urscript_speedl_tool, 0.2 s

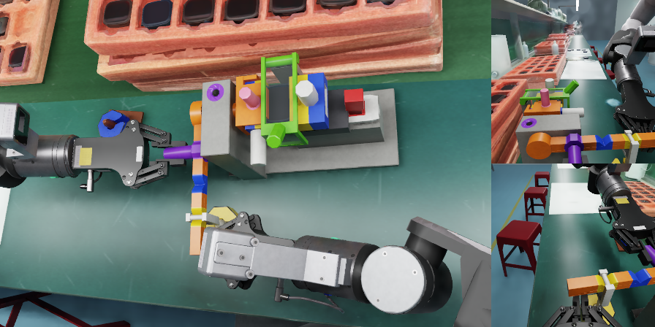R -254 575 47, -92 35 17, 19 0 98, 1. L -296 559 165, 97 24 -1, -1 0 -100, 17. Camera 696, -33 92 24, 94 34 0

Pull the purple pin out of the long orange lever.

speedl(in_tool([0.000, 0.000, 0.000, 0.00, 0.00, 0.00]), a=5) # right
rq_move(251) # right
speedl(in_tool([-0.011, -0.001, -0.063, 0.00, 0.00, 0.00]), a=5) # left
rq_move(255) # left
